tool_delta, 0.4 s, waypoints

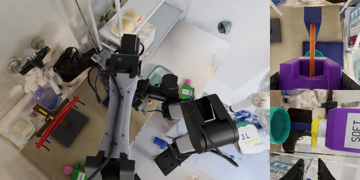R -26 691 308, -93 18 32, -17 -98 6, 19. L -90 594 301, -40 86 32, 63 1 78, 56. Camera 987, 0 92 39, 100 0 0

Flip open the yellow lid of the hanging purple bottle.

R498501520499499500499 L499499502500500500460
